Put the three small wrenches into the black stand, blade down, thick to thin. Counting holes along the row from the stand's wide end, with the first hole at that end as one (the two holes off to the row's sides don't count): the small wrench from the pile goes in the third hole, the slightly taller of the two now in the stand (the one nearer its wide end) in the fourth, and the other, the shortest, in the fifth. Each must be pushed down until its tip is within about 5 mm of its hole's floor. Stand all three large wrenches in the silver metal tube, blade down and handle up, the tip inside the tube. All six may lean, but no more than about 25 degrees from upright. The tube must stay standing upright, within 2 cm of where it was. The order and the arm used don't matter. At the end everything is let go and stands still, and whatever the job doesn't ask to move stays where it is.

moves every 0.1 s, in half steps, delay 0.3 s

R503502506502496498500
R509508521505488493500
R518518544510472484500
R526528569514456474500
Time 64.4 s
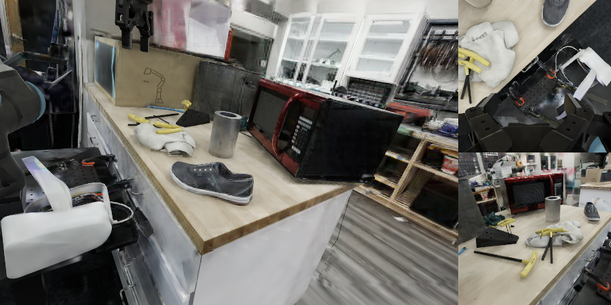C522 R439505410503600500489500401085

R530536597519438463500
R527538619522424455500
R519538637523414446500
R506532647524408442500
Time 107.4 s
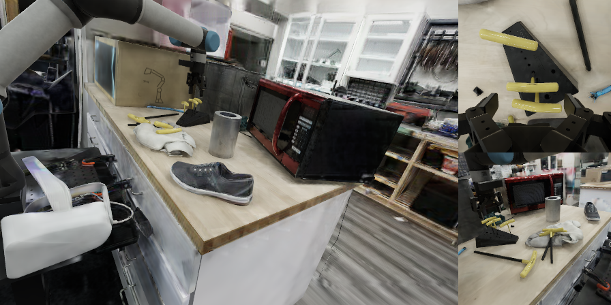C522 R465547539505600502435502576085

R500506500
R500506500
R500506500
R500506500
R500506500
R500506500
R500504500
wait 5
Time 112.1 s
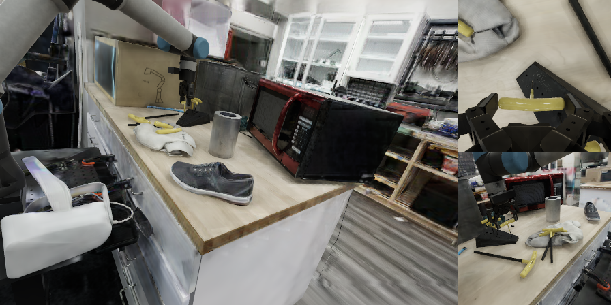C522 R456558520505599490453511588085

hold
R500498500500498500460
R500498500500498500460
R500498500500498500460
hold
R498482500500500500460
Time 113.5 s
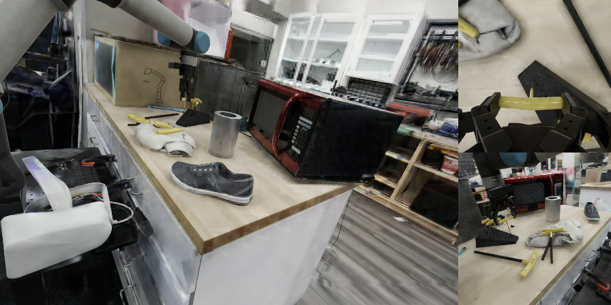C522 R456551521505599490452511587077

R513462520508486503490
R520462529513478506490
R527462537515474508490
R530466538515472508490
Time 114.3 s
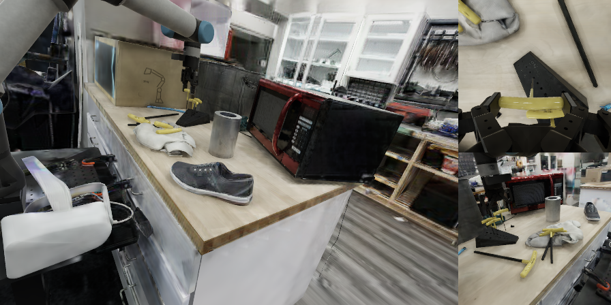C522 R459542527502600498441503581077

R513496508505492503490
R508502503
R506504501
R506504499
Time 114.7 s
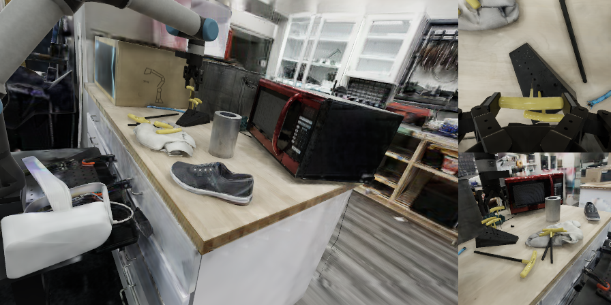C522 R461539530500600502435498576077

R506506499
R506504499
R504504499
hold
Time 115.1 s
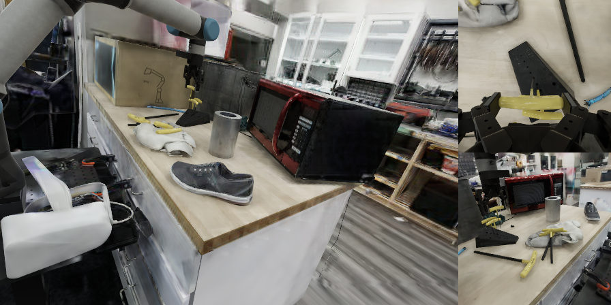C522 R461539530499600503434497575077

hold
hold
hold
hold
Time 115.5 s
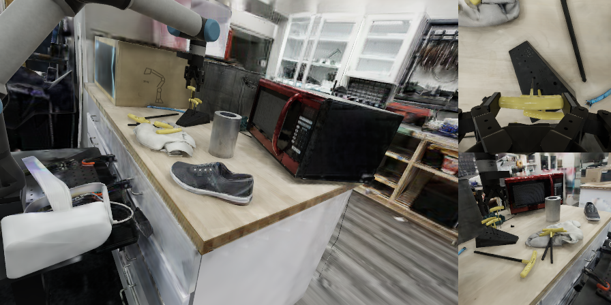C522 R462540530499600503434497575077

R501518504500500498490
R502554512501496496490
R500574516501496494490
R500566514501496496490
R497550508
R497530505
R496518501
R494510501
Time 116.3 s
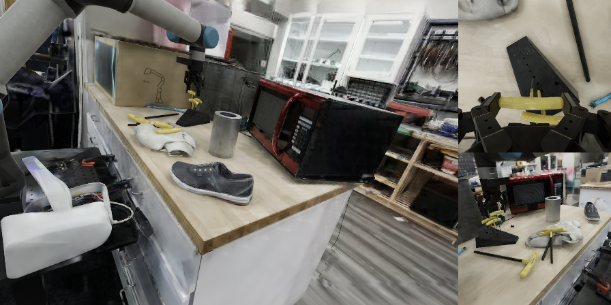C522 R462547532501600504434498575077

R494508501
R494506501
R496504499
hold
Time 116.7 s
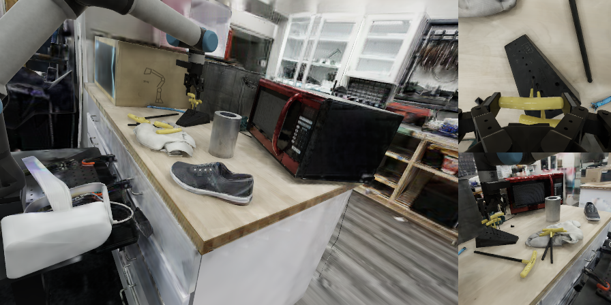C522 R462549532501600504433498574077

hold
hold
hold
R502496500
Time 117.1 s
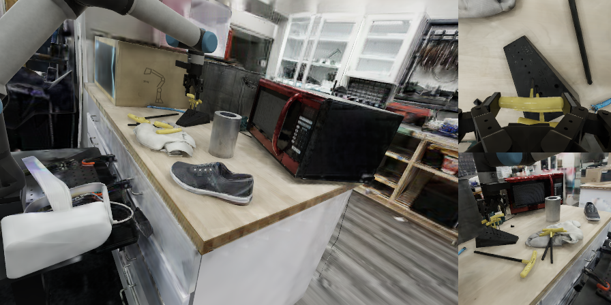C522 R462549532501600503433498574077

R502496500
R502496500
R502496500
R502496502
R502496502
R502496502
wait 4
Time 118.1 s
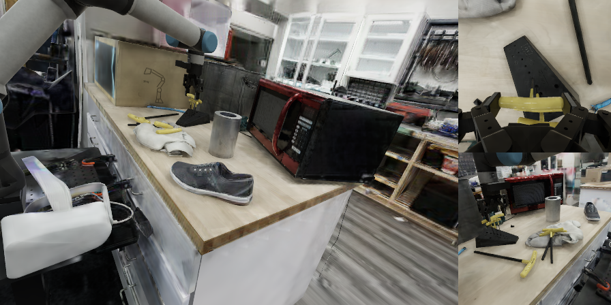C522 R462549532501600503433498574077

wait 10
R500502500
R500504500
R500506500
R500508500
R500510500
R500510500
R500512500
R500514500
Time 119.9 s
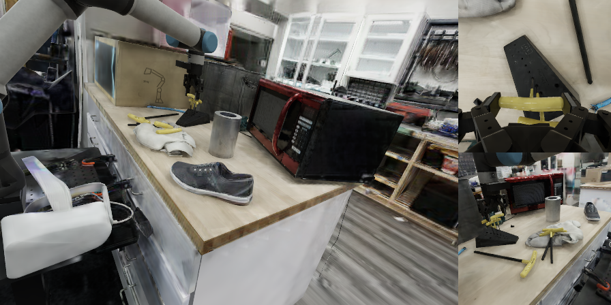C522 R462549532501600504433498574077

R500516500
R500518500
R500518500
R500514500
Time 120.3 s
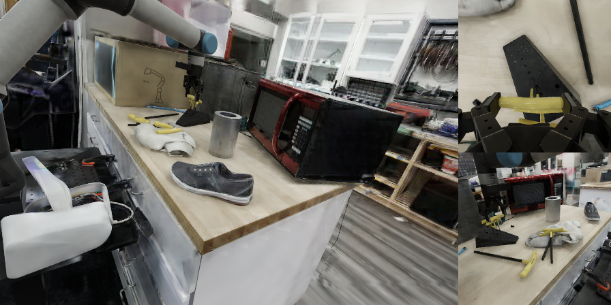C522 R462551532501600504433498574077

R500514500
R500514500
R500514500
R500514500
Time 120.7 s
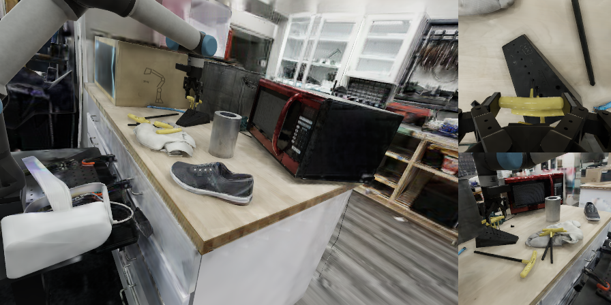C522 R462553532501600504433498574077

R500512500
R500510500
R500508500
R500508500
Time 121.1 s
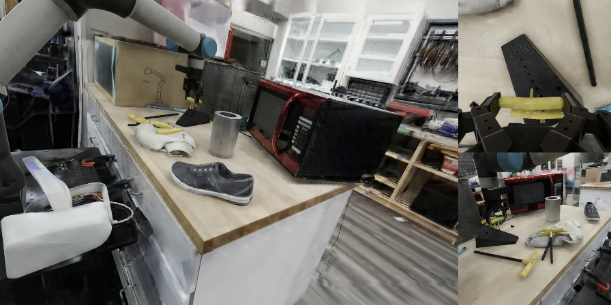C522 R462554532501600504433498574077

R500508500
R500508500
R500508500
R500506500
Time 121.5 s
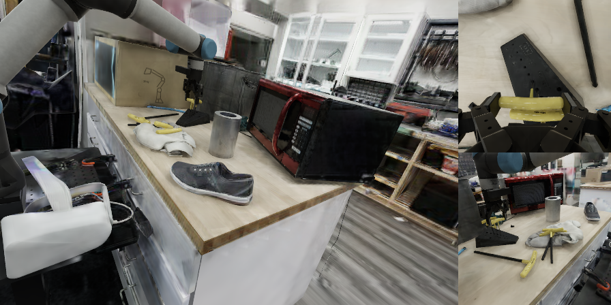C522 R462555532501600504433498574077

R500506500
R500506500
R500506500
R500504500
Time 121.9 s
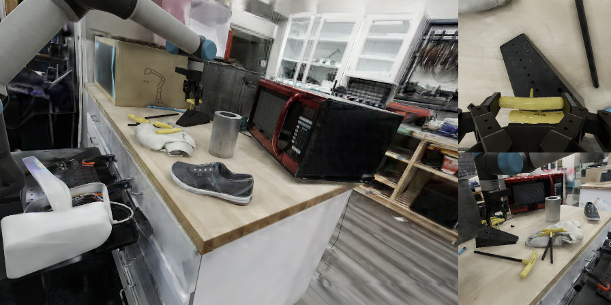C522 R462557532501600504433498574077

R500504500
R500504500
hold
hold
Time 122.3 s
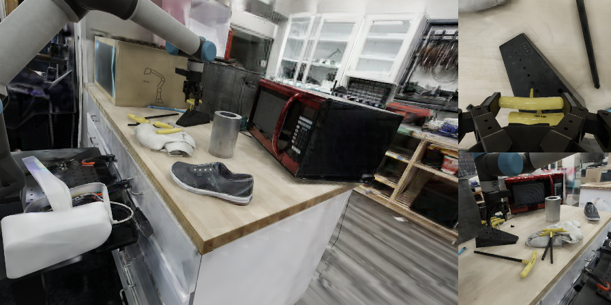C522 R462557532501600504433498574077

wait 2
R498502498
R498502498
R498502498
R498502498
R498502498500500500514
R498502498500500500508
R498502498500500500508
R498502498498500500508
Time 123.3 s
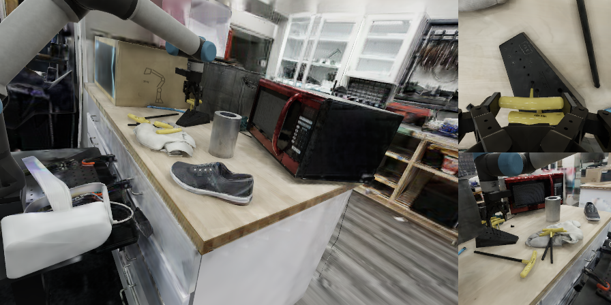C522 R462557533502600504433498574077

R497498496498500500507
R498490498
R498472498
R498454500
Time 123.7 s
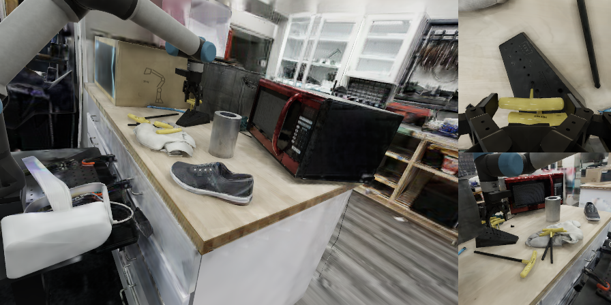C522 R462558532502600504433498574085

R498426500500498500460
R498402500502498500460
R500402502502498498460
R500406502
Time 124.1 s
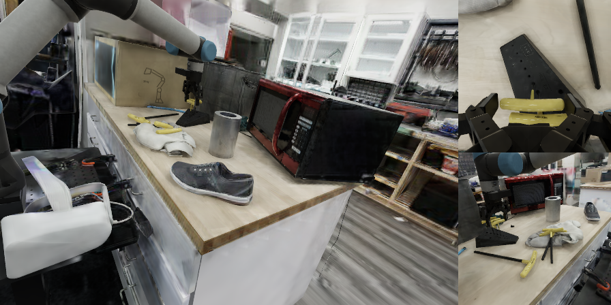C522 R462555532501600503433499574085

R500428502502500498460
R500448502502500498469
R498464500502500498479
R498474500502500498479
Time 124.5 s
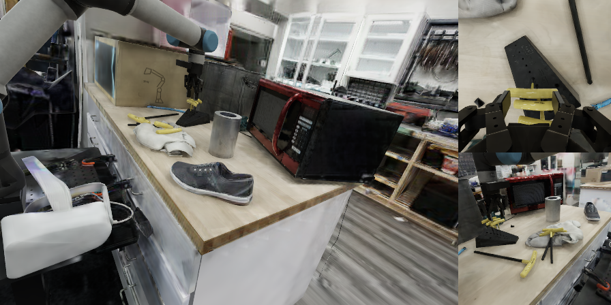C522 R462546532501600503433499574045

R498478500502500500492
R498480502
R498482502
R500486502
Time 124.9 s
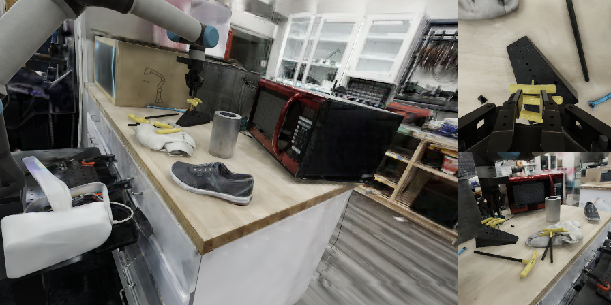C522 R462544532501600503433499574024

R500492502
hold
hold
hold
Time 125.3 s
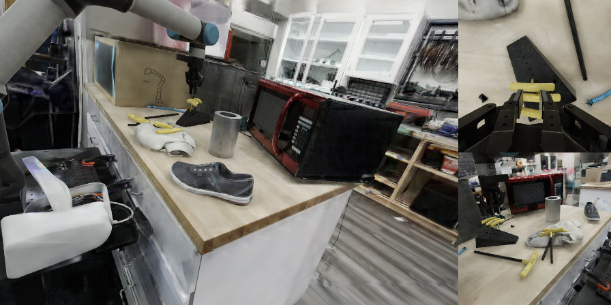C522 R462542532501600503433498574023

R500504500
R500504498
R500504498
R500504498
R500504500
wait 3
R500506488498504502500
R500520460495518509500
R498536415489536520500
R493552366482560533500
R481564321476582544500
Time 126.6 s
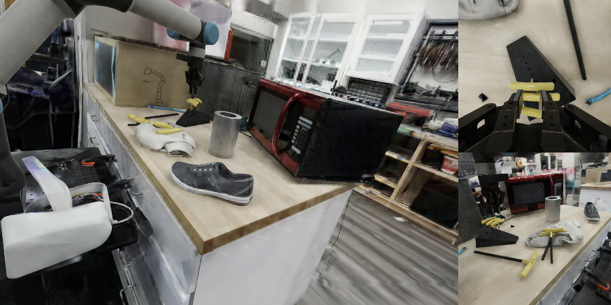C522 R462542532501600503434498575023

R464572285469600553500
R445572263462612558500
R424568258458618560500
R436548315466592547500
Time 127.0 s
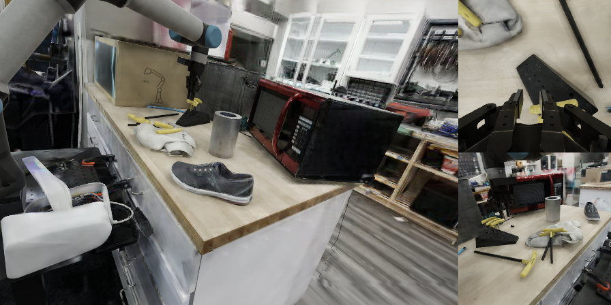C522 R460550512484599496461497592023

R425540329464588545500
R422532347465582541500
R422526363467576539500
R434518392472562530500
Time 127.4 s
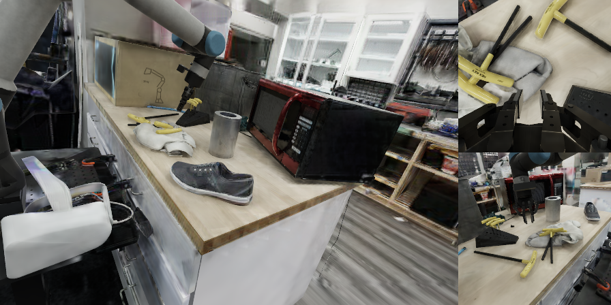C522 R452558487460591493502508600023

R453510428481542521500
R472504458488524514500
R485500478493512507500
R492498489497506505500
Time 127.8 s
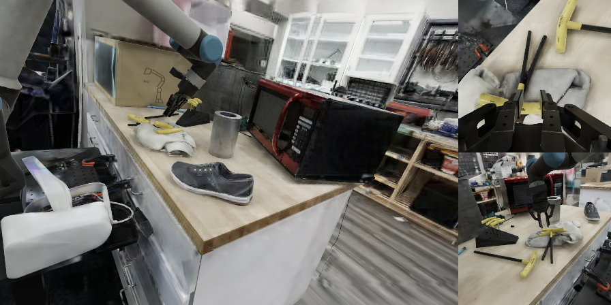C522 R445560474447585495525521595023

R497498494
R499498496
hold
hold
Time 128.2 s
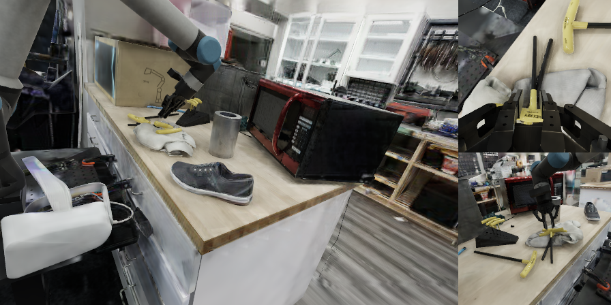C522 R443561471445583496529524593023

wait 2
R494520501
R482556501
R476574499500502498500
R478566501
R482550501
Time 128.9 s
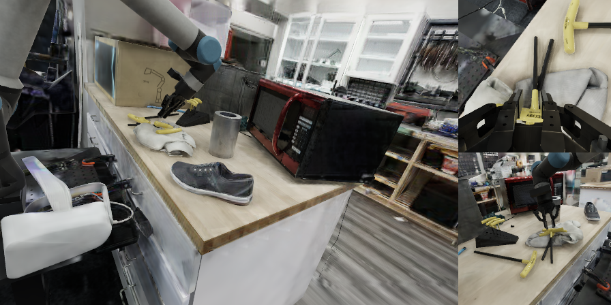C522 R442562471444583496529524592023

R488532502
R492518501
R496512503
R496508503
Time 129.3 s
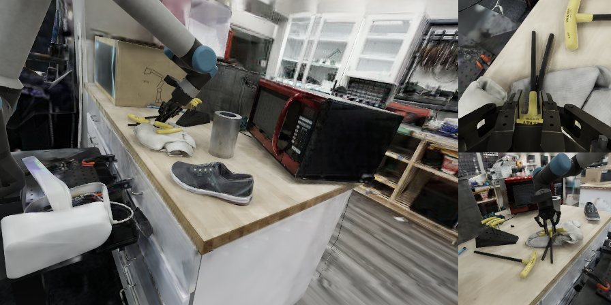C522 R441568470445583496530524592023

R498508502
R498504502
hold
hold
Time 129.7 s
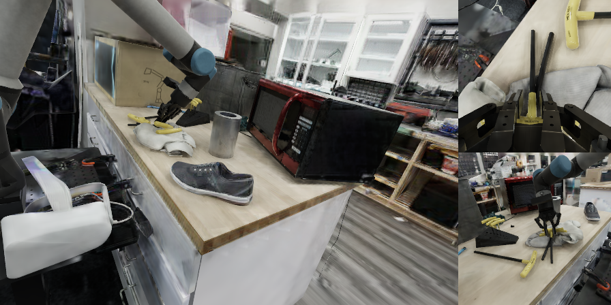C522 R440569471445583496530524592023

hold
hold
hold
R502498500500500500477
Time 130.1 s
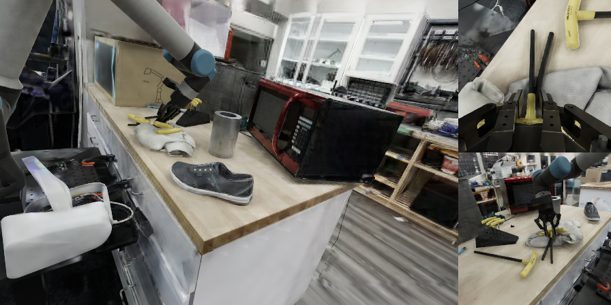C522 R440570471445583496530524592023

R502498500500500500477
R502498500500500500477
hold
R502498500500500500488
R502498498502500500488
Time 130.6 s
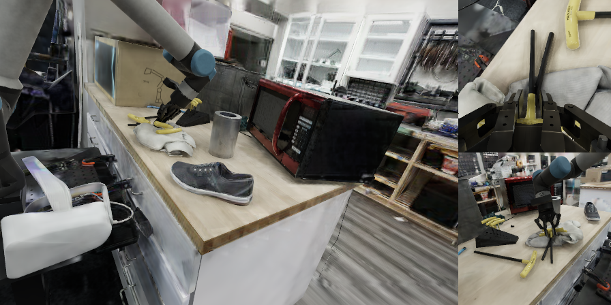C522 R440570471445583496530524592012

R502492498502500500488
R500486498
R508466497499500496490
R515444494499498492490
R540416486497496478490
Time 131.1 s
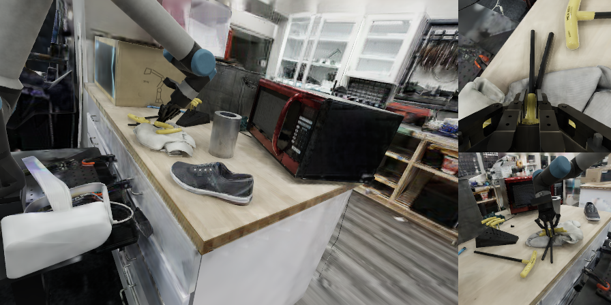C522 R440569471445583496530524592012

R562394481496494468490
R589376471496494454490
R606364467494492446490
R587390472496494454490
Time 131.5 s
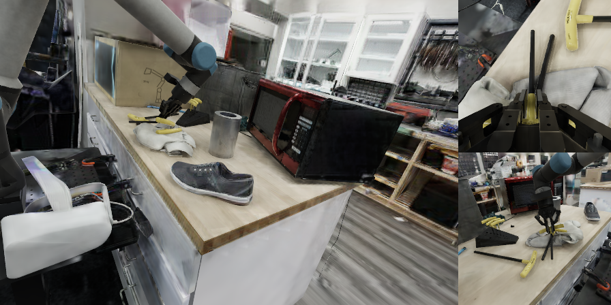C522 R444561469450587495530523593012

R595386471495494452490
R600380468495492448490
R612370464494492442490
R591394471494494454490
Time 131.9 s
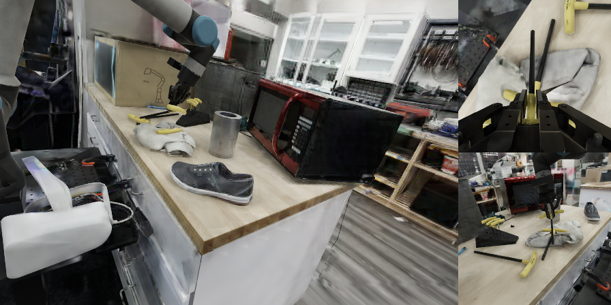C522 R454548466466594492531519593012

R597388468493494450490
R600388468495492448490
R612382464494492442490
R624382460493490436490
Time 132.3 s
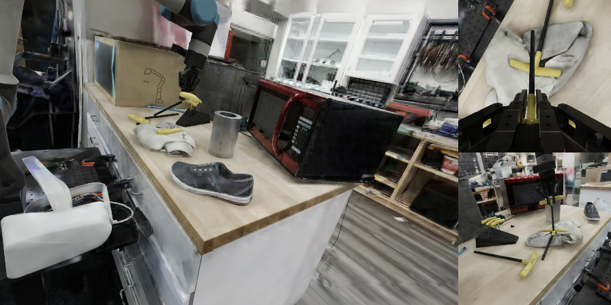C522 R467534462489599488532515594012

R630384460493490432490
R633390457492490430490
R633392457492490430490
R633396457492490430490
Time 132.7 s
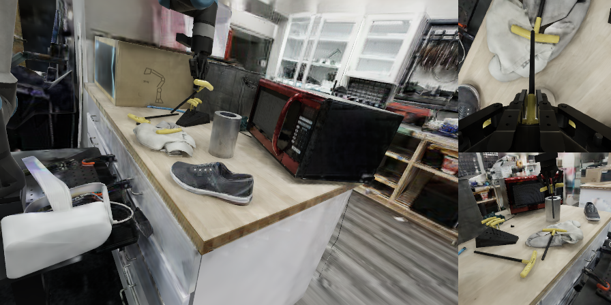C522 R481521458514598485531510595012

R631398455493490432490
R623404458493492434490
R615410460493492438490
R592426467493494450490
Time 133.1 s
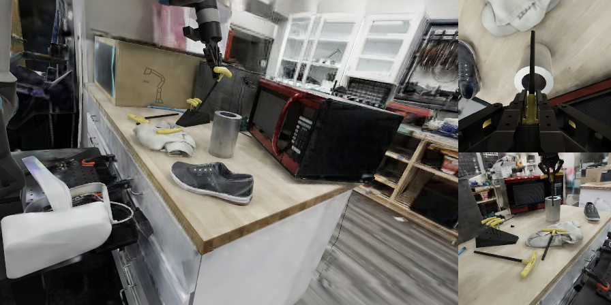C522 R498509453542589484528504596012

R573442472494496460490
R546462479496498474490
R529478488498498484490
R515490492499500492490
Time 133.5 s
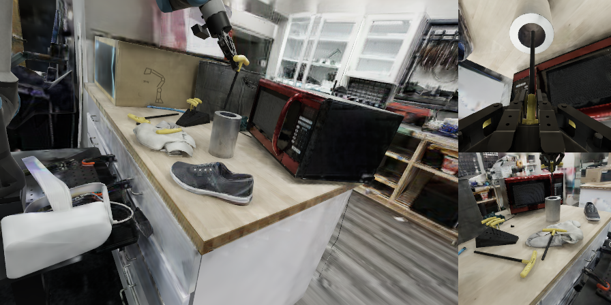C522 R509500450560578483526501597012

R507498495
R504502497
R502504498
R500504498
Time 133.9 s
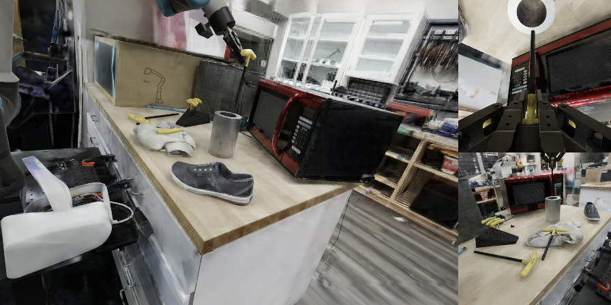C522 R512497448565574483525500597012

hold
hold
hold
hold
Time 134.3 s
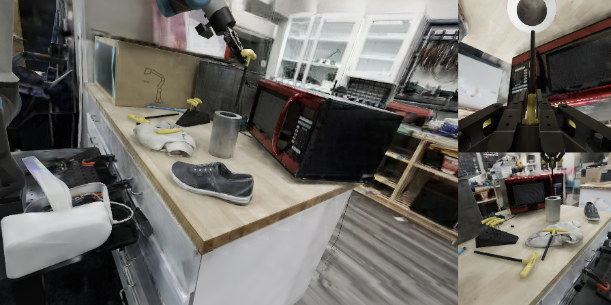C522 R512497448565574483526500597012

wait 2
R503520504
R505578509
R506652511
R498724512
R481766507
R478716503
